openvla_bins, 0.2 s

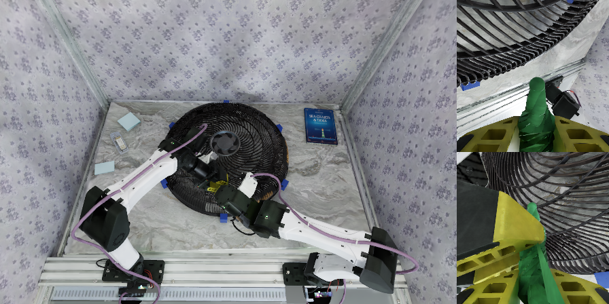R -16 135 829, -41 -20 89, 70 55 45, 18. L -20 112 855, 68 54 49, 73 -55 -41, 21. Camera 968, 2 -51 -86

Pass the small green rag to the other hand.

128 128 128 128 128 128 0 128 128 128 128 128 128 115
